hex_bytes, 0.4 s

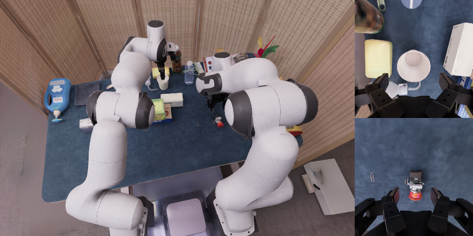R 203 1000 573, 7 97 -25, 96 0 27, 54. L -110 961 791, -1 100 -2, 20 -1 -98, 85. Camera 1101, -2 89 46, 100 2 0

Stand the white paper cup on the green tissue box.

8008008008008008005C6807807992800800800009
